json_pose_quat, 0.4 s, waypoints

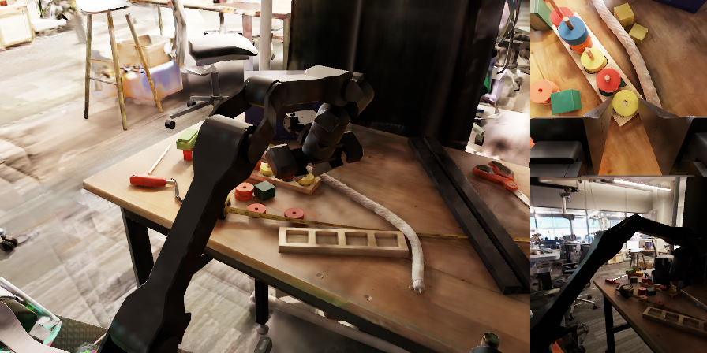R 507 -11 28, 29 38 -88, 79 -61 -1, 33. Camera -299 -334 519, 77 40 -50, 46 -89 0
{"arm": {"position": [0.507, -0.011, 0.028], "rotation": [0.111, -0.871, -0.426, -0.219], "gripper": 0.033}}

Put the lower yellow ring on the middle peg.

{"arm": {"position": [0.507, -0.011, 0.048], "rotation": [0.109, -0.870, -0.427, -0.219], "gripper": 0.026}}
